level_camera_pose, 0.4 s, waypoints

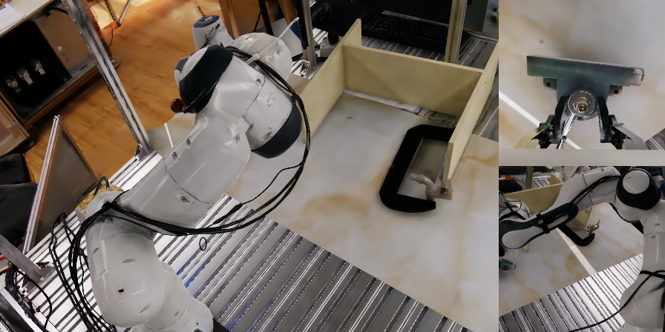R -228 920 997, 1 100 -2, 10 -2 -99, 35. Camera 992, -15 74 65, 98 20 0
R443730499501600498510498401035

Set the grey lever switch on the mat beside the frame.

R446738500500600499507499400000
